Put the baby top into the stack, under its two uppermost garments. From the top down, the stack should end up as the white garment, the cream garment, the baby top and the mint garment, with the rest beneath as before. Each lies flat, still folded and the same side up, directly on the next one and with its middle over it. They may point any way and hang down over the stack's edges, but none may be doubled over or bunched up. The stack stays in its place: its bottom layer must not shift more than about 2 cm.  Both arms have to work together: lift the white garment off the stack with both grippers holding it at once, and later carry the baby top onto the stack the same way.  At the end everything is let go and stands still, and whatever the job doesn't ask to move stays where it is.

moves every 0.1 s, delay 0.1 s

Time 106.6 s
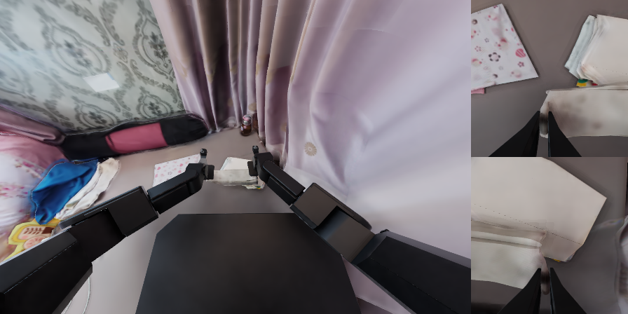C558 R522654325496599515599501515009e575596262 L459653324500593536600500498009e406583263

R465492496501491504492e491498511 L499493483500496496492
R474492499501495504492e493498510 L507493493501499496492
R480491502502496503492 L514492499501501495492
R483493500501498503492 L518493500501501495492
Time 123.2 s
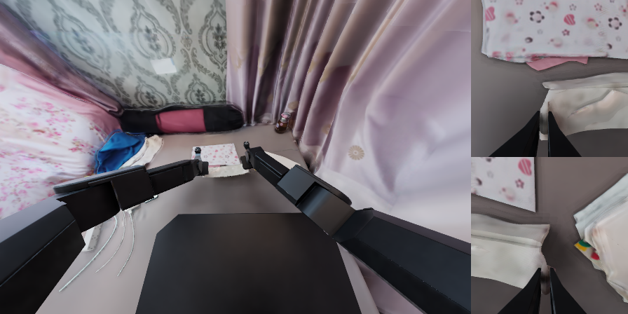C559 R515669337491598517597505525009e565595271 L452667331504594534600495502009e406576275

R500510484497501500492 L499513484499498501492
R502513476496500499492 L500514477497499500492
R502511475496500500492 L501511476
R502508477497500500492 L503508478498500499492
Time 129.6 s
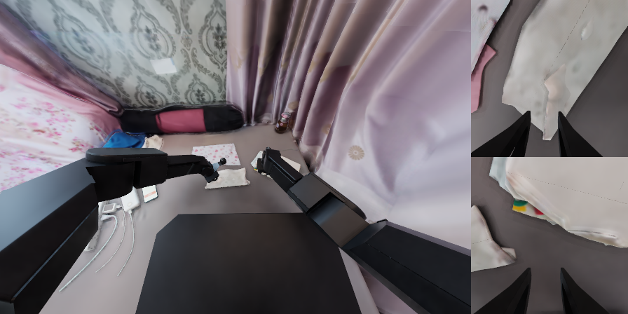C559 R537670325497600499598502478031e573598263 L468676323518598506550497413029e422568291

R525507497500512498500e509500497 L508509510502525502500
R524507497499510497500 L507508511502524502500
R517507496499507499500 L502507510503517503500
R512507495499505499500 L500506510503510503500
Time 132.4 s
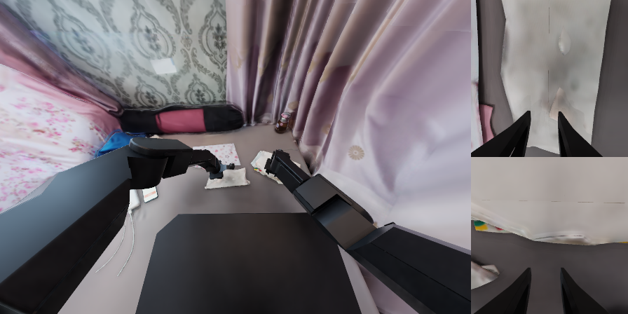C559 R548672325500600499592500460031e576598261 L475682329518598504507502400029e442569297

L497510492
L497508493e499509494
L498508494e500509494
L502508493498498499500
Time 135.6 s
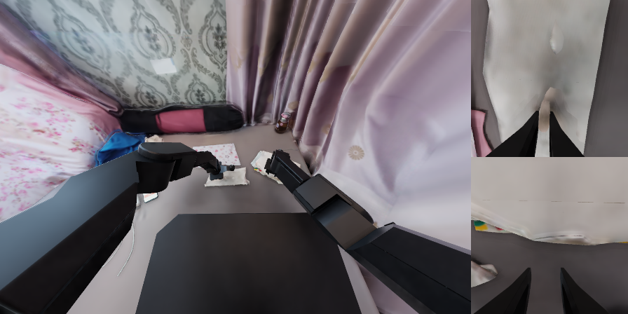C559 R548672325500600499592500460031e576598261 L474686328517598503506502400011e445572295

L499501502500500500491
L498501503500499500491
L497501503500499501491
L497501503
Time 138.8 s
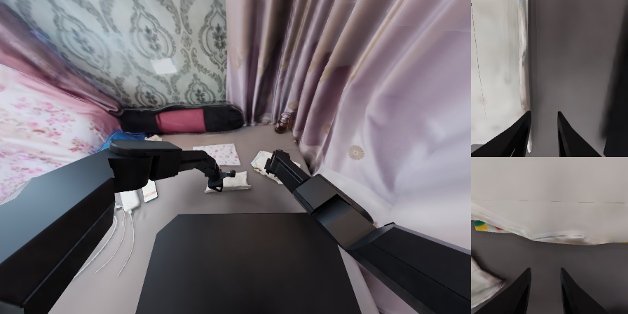C559 R548672325500600499592500460031e576598261 L476674305520593470506468405029e432567295

L498504495
L498503495
L498503496
L499503496
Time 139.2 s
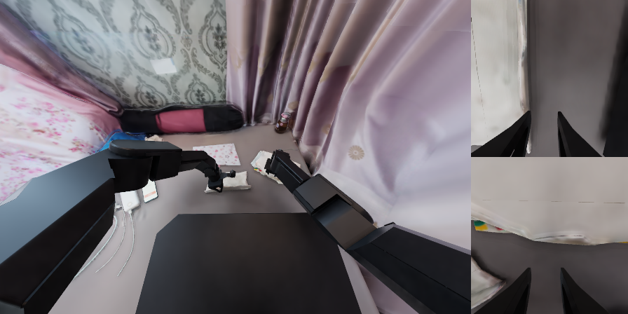C559 R548672325500600499592500460031e576598261 L477674305520593470506468406029e432568295

L500503496
L500502497
L499502498
L499502498
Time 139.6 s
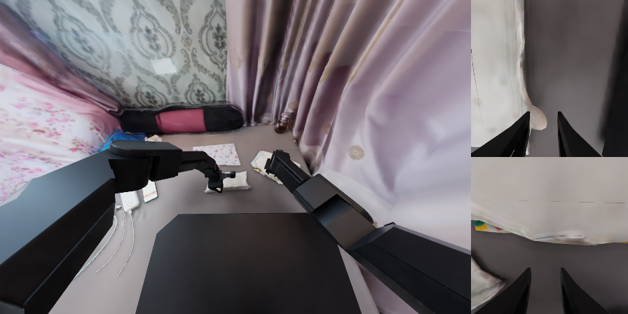C559 R548672325500600499592500460031e576598261 L477675304520593469506467406029e432568295

L500502498
L500502498
L500502495
L500502491
L501504485
L500504482
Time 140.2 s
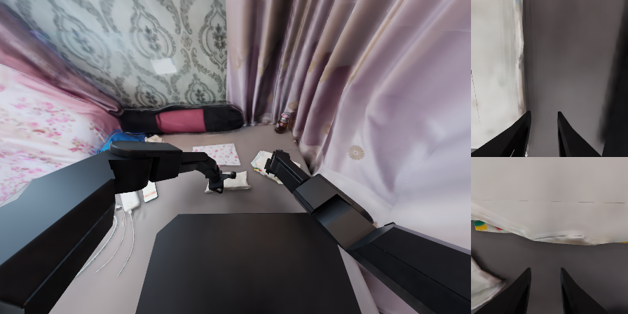C559 R548672325500600499592500460031e576598261 L477675303520593469507468406029e431568295

L499505484
L498506486
L498507488504501501500
L497507491508501501500
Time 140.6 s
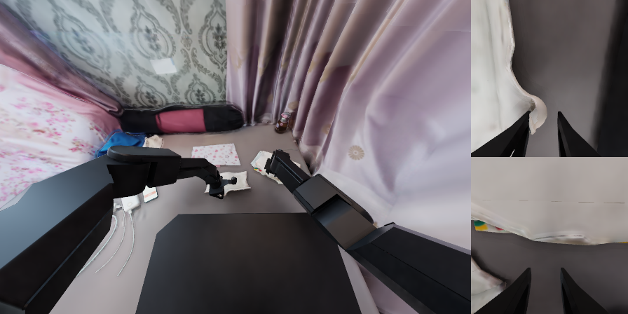C559 R548672325500600499592500460031e576598261 L478678297520593470507468405029e429570292

L498502493510501500500
L501498496511501499500
L504496497506502498500
L505496497
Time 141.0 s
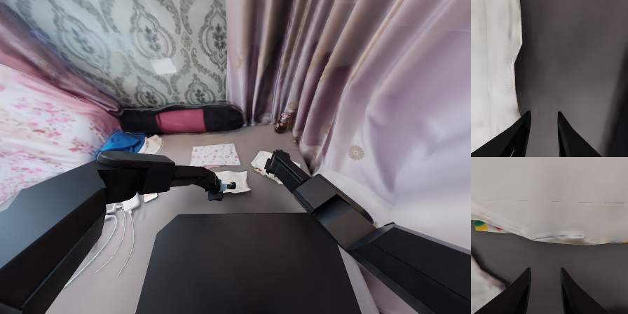C559 R548672325500600499592500460031e576598261 L476680295518597483508482402029e424572290

L503497501
L502497502
L502497502
L502497502
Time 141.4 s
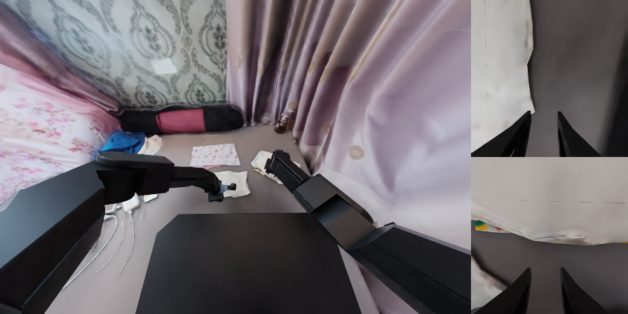C559 R548672325500600499592500460031e576598261 L477680294518597484507482402029e423572289

L501498503
L499499503
L499500503
L499500503
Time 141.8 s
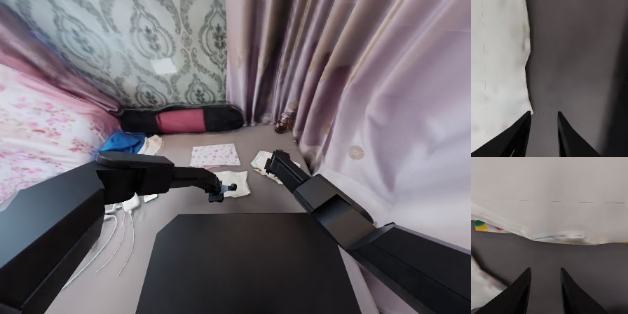C559 R548672325500600499592500460031e576598261 L477680294519597483506482402029e423572289

L500500502
L500500502
L500500502
hold
hold
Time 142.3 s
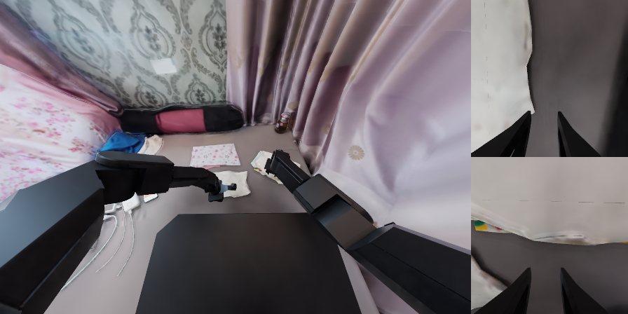C559 R548672325500600499592500460031e576598261 L477680295519597484506482402029e423571290

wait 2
L501508506504500501500
L501516511508500501500
L502519506505499501500
L501521500502499502500
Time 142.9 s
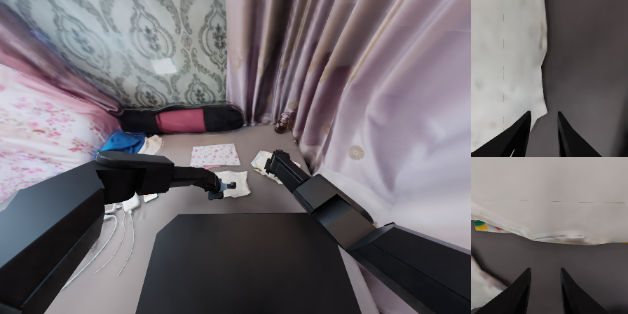C559 R548672325500600499592500460031e576598261 L476681299519598491506490401029e424572289

L502517497
L500512497
L499509498
L499508497
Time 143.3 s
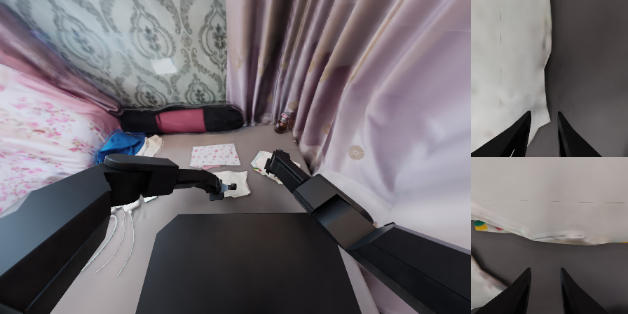C559 R548672325500600499592500460031e576598261 L477685299518598493507492401029e426574289

L501507496
L502506496
L502506496
L501505497
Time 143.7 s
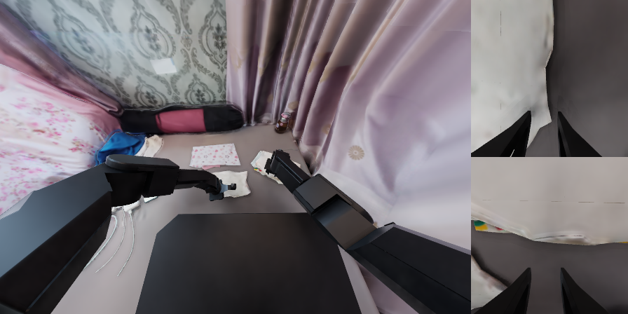C559 R548672325500600499592500460031e576598261 L477686299518598493507492401029e427574289

L500503499
L499502500500500500490
L500501500500500500490
L500501500500500500495
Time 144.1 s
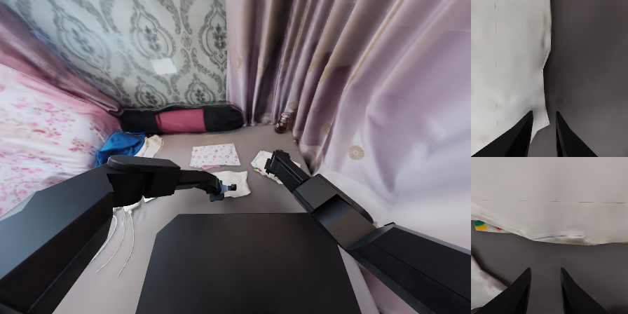C559 R548672325500600499592500460031e576598261 L477687299518598493507491401021e428575289

hold
hold
hold
L500501499500500500493
L500501499500500500493
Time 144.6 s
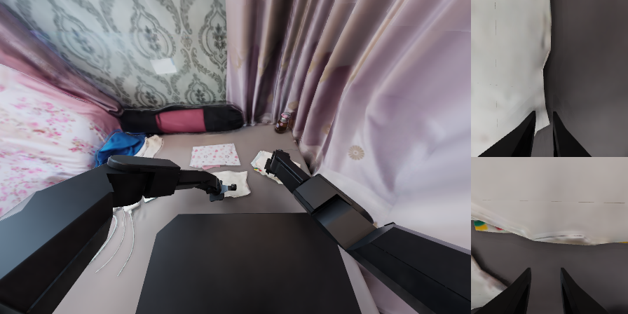C559 R548672325500600499592500460031e576598261 L477687299518598493507491401017e428575289

L500501498500500500484
L500501498500500500489
L501501498500501500492
L500501498500500500492
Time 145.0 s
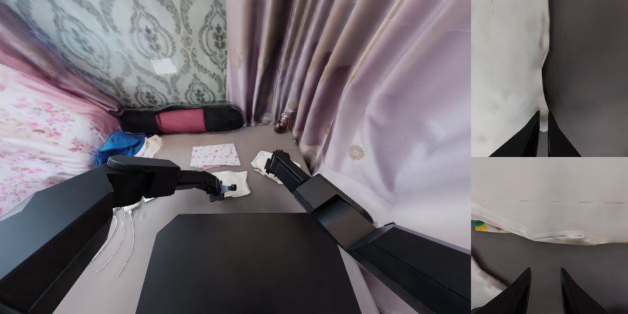C559 R548672325500600499592500460031e576598261 L477687298517598493507491401009e428575288

L501501499500500500492
L500501499
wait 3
L501498501
L501497503500498499492
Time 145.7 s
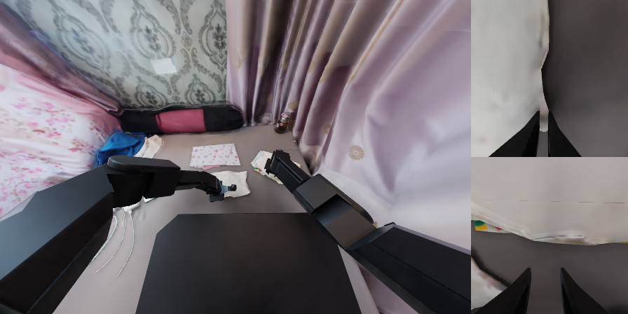C559 R548672325500600499592500460031e576598261 L476687298517598493507492401009e428575288

L503497508500496499492
L504497513500494499492
L502498515500494499492
L500499516501494500492
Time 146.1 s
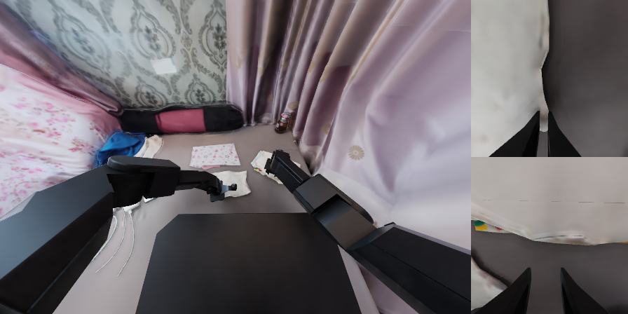C559 R548672325500600499592500460031e576598261 L477686299518598492510490401008e427575288

L499500513501496500516
L502499509501498499516
L502499509501498500513
L502499508
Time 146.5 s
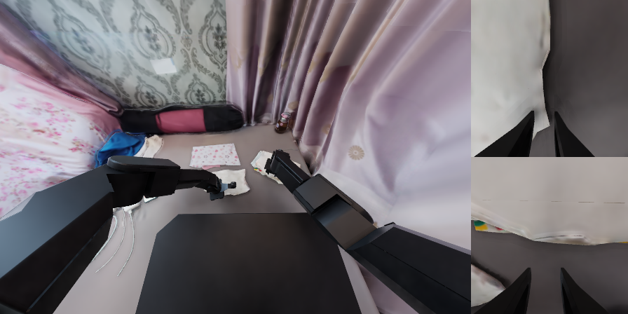C559 R548672325500600499592500460031e576598261 L476686300517598493513491401022e427575288

L502499508
L502499507
L501500506
L501500503
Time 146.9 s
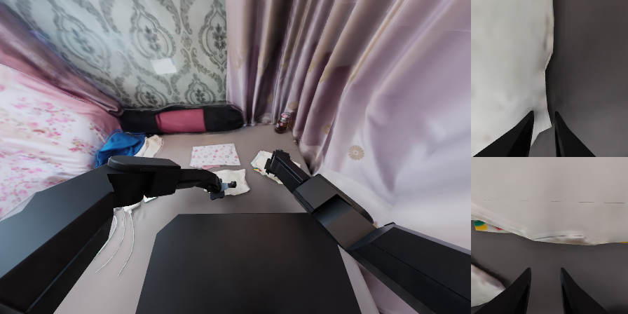C559 R548672325500600499592500460031e576598261 L477686301518598493514491401023e428575289

L500500503
hold
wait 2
L500491501
L500482501
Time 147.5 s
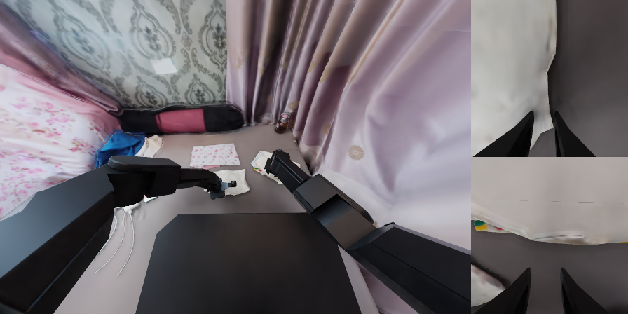C559 R548672325500600499592500460031e576598261 L477686302517598493515491401023e427575289

L506475504500498497500
L503476507500494497500
R499501500 L506478517501487497505
L511478524502482496505
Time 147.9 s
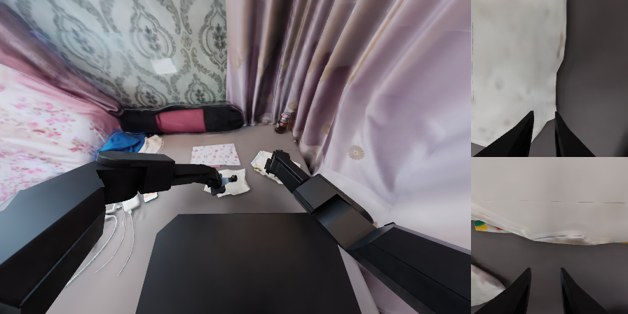C559 R548672325500600499592500460031e576598261 L478678306519598496523491403024e423571290

R499501501 L513478533503478495507
R498501501 L513478536503476495505
R498502500 L512485538504475496505
R498502500 L516491536504476496500
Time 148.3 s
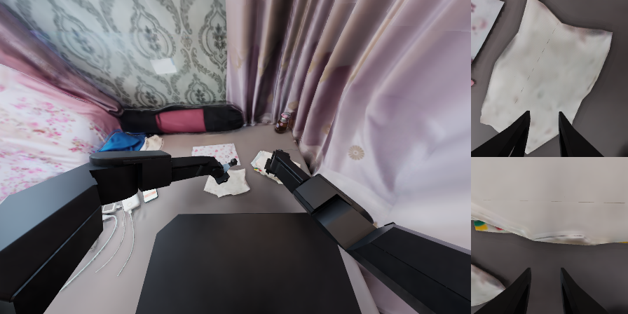C559 R548672325500600499592500460031e576598261 L482669321523597508554494416031e422571290

R500502501 L518501534504476496500
R499502501 L519510532503475497500
R499502501 L513514530502475498500
R498500502 L509513531503477499500
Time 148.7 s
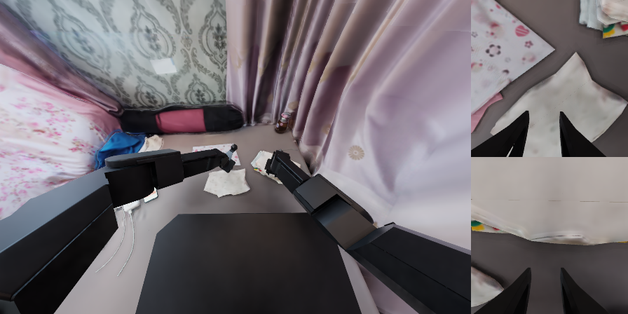C559 R548672324500600498592499460031e576598261 L489667337523595523580495441033e429574290

R497500503 L504512522502483500500
R496500503 L501511512501488501500
R496500502 L497510502500494501500
R498501501 L497508497
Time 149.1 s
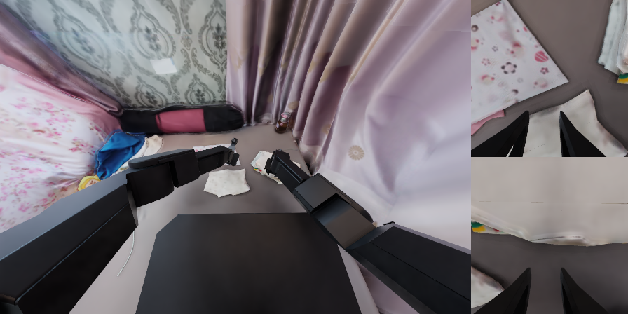C559 R548672325500600498592499460031e576598262 L492669347518593532591496459033e439577291

L497507495
L498506495
L498506495
L499506495
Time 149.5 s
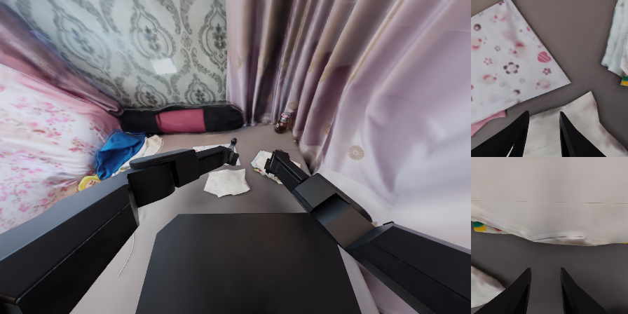C559 R547672325500600498592499460031e576598262 L492669347517593532592497460033e439577290

L498505496
L499503499
hold
hold
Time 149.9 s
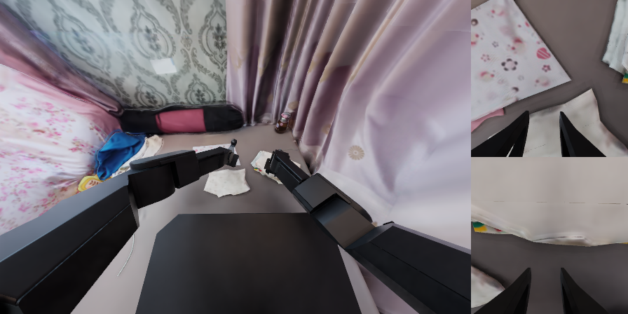C559 R548672325500600498592499460031e576598262 L492671346517593531592497460033e440578290

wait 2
B503498495
B506494490
B509491485
B512488483
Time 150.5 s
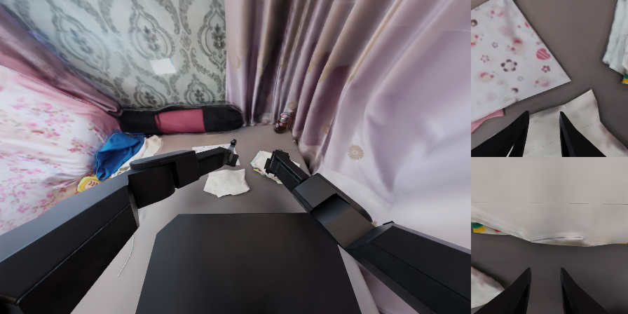C559 R548672325500600498592499460031e577598262 L492671347517594531592497460033e440578291

B514486482
B514486482
B514486482
B514486482
